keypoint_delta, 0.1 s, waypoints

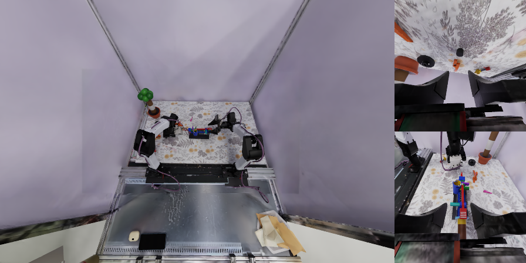R 100 809 499, -98 18 3, 2 -8 100, 67. L -283 892 489, -25 96 13, 11 16 -98, 52. Camera 972, 0 87 50, 100 0 0

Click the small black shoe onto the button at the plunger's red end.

R500499501500500503499501494 L509513494468492520524500507
